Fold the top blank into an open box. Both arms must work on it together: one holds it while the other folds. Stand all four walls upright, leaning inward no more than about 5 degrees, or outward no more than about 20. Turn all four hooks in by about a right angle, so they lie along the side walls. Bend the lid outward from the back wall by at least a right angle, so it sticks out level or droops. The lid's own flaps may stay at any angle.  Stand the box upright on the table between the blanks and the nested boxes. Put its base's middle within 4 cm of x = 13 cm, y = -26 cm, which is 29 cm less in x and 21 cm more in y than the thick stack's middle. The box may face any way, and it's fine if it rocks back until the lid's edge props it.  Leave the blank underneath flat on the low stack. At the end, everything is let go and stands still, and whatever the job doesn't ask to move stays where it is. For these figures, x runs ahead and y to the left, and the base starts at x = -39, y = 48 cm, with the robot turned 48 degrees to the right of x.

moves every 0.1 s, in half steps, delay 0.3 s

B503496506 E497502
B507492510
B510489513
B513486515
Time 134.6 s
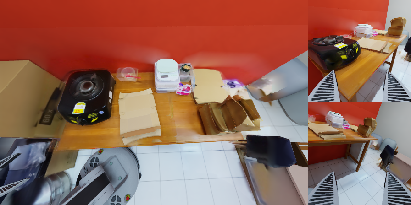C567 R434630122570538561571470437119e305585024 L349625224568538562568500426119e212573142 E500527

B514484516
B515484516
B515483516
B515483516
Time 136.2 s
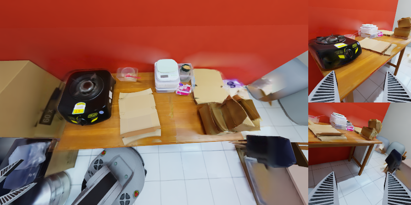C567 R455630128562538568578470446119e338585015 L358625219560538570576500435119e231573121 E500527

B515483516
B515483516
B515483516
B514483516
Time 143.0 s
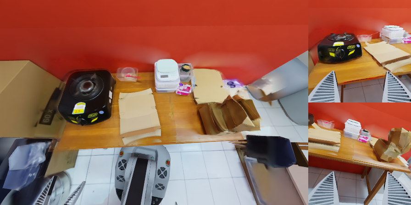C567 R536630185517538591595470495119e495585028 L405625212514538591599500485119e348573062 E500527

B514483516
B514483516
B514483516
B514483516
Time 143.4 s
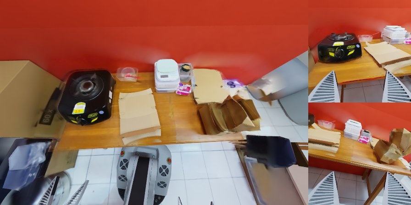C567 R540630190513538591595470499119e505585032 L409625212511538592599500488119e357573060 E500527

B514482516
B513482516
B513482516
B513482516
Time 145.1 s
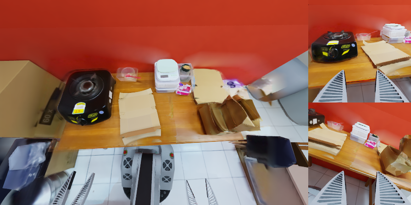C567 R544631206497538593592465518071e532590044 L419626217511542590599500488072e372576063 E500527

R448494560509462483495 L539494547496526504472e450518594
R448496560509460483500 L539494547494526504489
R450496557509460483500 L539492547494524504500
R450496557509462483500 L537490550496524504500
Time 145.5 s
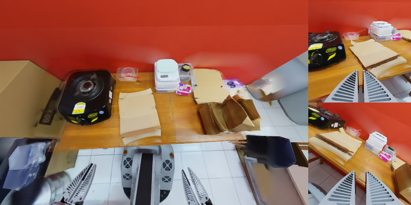C567 R534632217476535590580455539024e548601055 L428625225525545585596500471005e365584077 E500527

R450500557509462485500 L537490548496524504500
R450502557509460485500 L539492547496524504500
R452502559509460483500 L539492547496524504500
R452500559509462483500 L537490548496524504500
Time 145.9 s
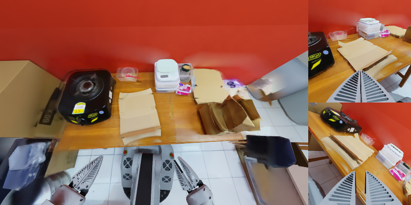C567 R524634227456535583562445556023e562609072 L436625233539550578590500456000e358585096 E500527

R454500561509462483500 L535490548496524504500
R456502561511462483500 L535488548496524504500
R458500563511462483500 L533486550496522504500
R460500565511462483500 L534480554498522504500
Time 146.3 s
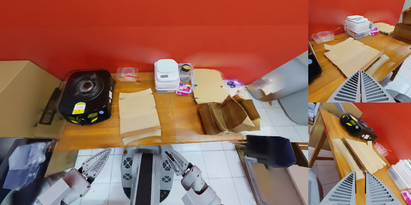C567 R513637237439538570539438568023e573612094 L445625240550554568581499441000e353581115 E500527

R466494564511466485500 L517478541502514502500e498462560
R474492558511470487500 L500474528
R477490548509476491500 L499490510
R486488531508488495500 L498498504
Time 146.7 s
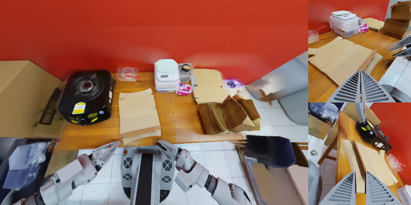C567 R503642247427543553513433573023e577612117 L453626247559558556570497429000e351573132 E500527

R488490525506490496500
R485502517504488494500
R485498521504488496500
R487496517504490498500 Le504512502
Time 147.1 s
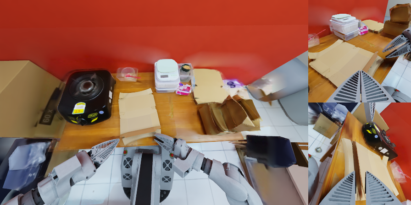C567 R499642254422545544500429571023e574611133 L453624249560557556570498428000e351571134 E500527

R489498513504490498500 Le504514502
R491500511502492496500
R491500511502492496500
R491498511504492498500
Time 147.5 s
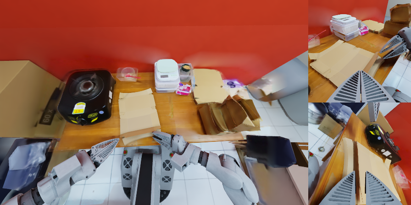C567 R497642257421546539493429570023e572610141 L453624250559557557570499428000e351572134 E500527

R491498511504494498500
R492500507
R496498500
hold
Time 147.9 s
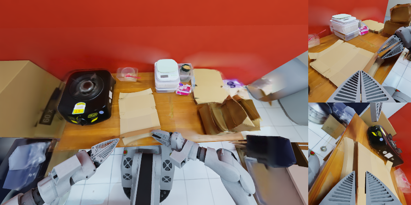C567 R496643259420547536489428569023e570609145 L453624249560557556570498428000e351572134 E500527

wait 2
R491500487
R486500475500500500500
R473518490 L500498498
R461532511 L500498496
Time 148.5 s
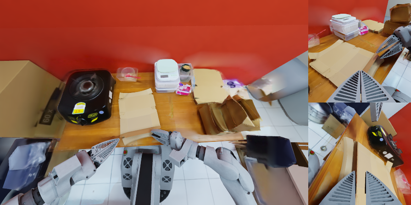C567 R494643259420548536487428568023e569609146 L453624249560557556570498428000e352573134 E500527

R451532521 L502500494
R456522525 L501502492
R469514520 L500502494
R481508515 L500502494
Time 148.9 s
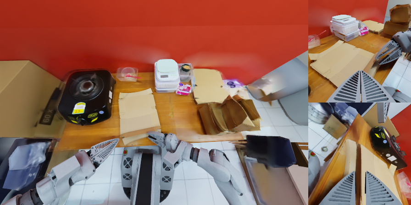C567 R488647257420548535486428568023e567611145 L453623249560557557569499428000e351573134 E500527

R493504509500502500477 L499502492
R498502504500502500477 L501502492
R500502504500502500494 L501502492
L500502494
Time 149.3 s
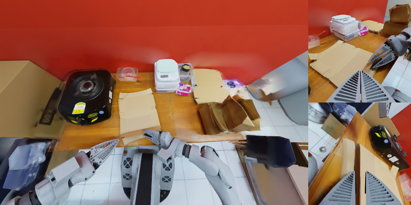C567 R483650260420548535487428568014e563612148 L453623248559557557569499428000e351573133 E500527

R501482492496502498500 L500502494
R501460482492500499500 L500502494
R502450464484500497499 L500502494498502500500
R501454450480500495499 L500502494
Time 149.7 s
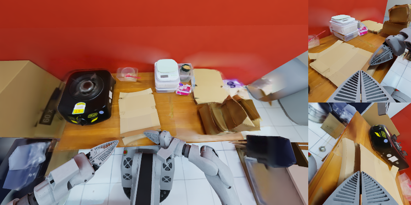C567 R482649260420548536487428568001e563612148 L453623247560557557569499428000e351573132 E500527

R500472466486502497499 L500502496
R501482458486502497499e541480489 L505504510498508500500
R502480442480500497499e553472488 L511510521498516502500
R508482447482500495499 L509522543502516502500
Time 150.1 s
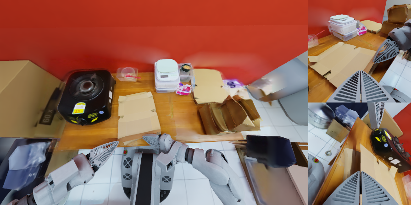C567 R482641254421553531485435574001e566611147 L453622246560557556569499427000e351573132 E500527

R507488459484502495499 L510534553504514502500e516512553
R502492464486502497499 L509532549504510500500e517524547
R500494474486500497499e533470508 L513532545502510498500
R501498480486500497499e535462516 L509546540502514498500
